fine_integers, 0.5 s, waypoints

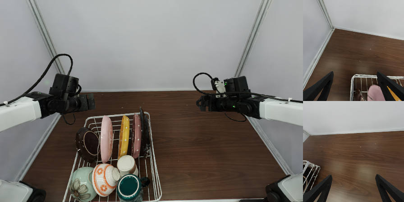R 382 -251 186, 75 31 -59, 21 -95 -23, 93. L 369 321 206, 77 6 -64, 15 -99 8, 93. Camera -170 11 657, 77 0 -63, -1 -100 -1
38205,-25101,18602,-25614,-1318,-12244,9320,36941,32124,20629,28265,2632,13293,9320

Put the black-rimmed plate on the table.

38205,-25101,18602,-25614,-1318,-12244,9320,35103,28790,21637,28265,2632,13293,2207
